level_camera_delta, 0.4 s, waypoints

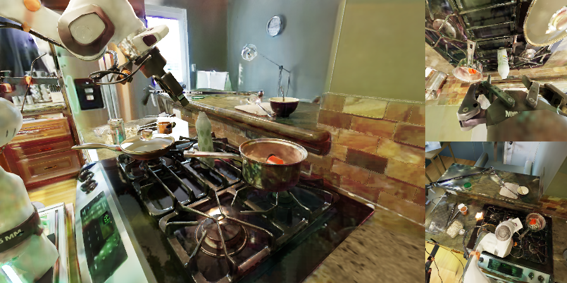R -95 113 631, 51 82 25, -45 0 90, 85. Camera 378, 0 36 93, 100 1 0

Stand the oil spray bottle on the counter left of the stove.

R531548519502500496501
